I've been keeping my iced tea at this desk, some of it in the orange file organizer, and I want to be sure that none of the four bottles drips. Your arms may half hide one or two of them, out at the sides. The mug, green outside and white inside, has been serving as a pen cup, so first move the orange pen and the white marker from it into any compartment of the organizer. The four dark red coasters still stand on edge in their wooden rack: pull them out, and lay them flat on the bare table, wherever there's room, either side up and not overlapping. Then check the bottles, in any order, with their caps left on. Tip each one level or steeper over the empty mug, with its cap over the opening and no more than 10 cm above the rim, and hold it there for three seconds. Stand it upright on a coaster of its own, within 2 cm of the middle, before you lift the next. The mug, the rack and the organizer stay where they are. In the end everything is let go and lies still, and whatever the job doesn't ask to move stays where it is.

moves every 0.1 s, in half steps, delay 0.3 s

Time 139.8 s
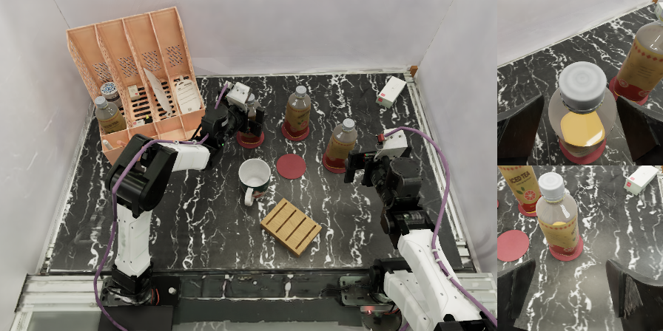C559 R569695370491529595600499510091 L497703421554512583584500446090

L500504500
hold
hold
hold
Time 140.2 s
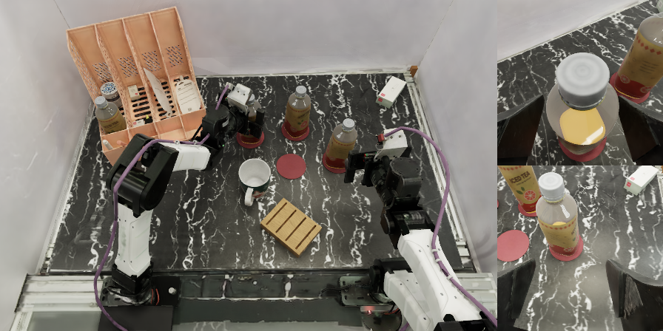C559 R569695370491529595600499510091 L496706420554515583584500446090

L501496502
L501496502
L500496503
hold
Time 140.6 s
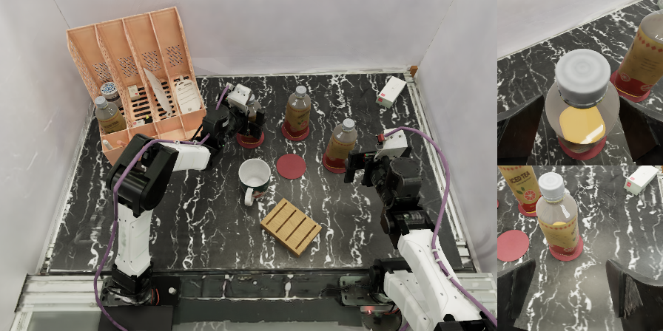C559 R569695370491529595600499510091 L496706420554516583584500446090

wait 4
L490484483503500498500
L480468465508500497500
L462466436506500498500
L448456414506500498500
L436446411505498497500
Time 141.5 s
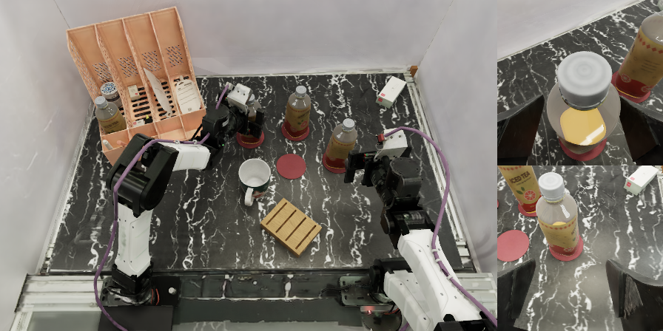C559 R569695370491529595600499510092 L496707420553516583584500446090

L430452412502496499500
L401466423492486503500
L375482432481476508500
L343482445475464510500
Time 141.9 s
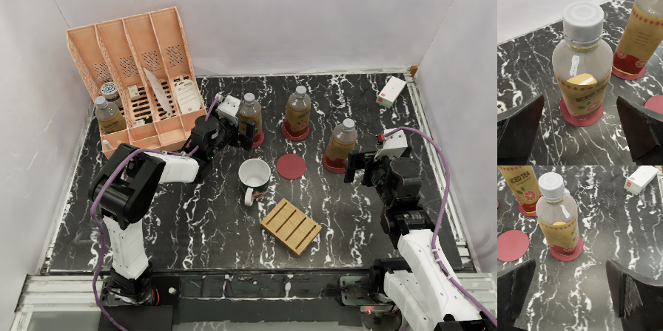C559 R569695370491529595600499510092 L487704407552518583585499447090

L324482454471456511500
L317470464474450511500
L316464470475446510500
L317470468475446510500
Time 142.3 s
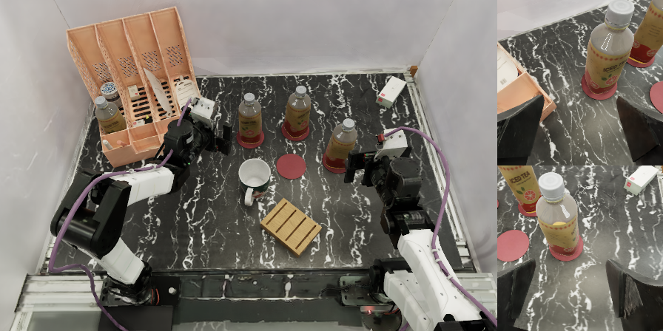C559 R569695370491529595600499510092 L466696400540523589591499459090

L319468470477444509500
L316470470479444508500
L317474468480444507500
L324490478479446505500
